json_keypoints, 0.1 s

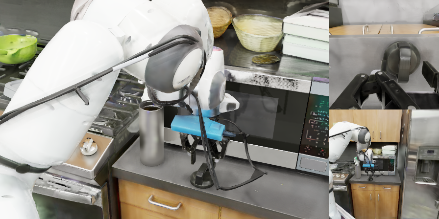R 603 190 73, -1 -2 -100, -45 89 -2, 58. Camera -93 -521 780, 54 69 -47, 79 -62 0
{"arm": {"points": [604.1, 193.2, 192.5, 620.5, 155.5, 73.2, 585.4, 225.1, 71.9]}}

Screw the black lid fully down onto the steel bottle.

{"arm": {"points": [611.6, 198.9, 170.6, 629.5, 163.4, 50.9, 594.4, 232.8, 50.3]}}
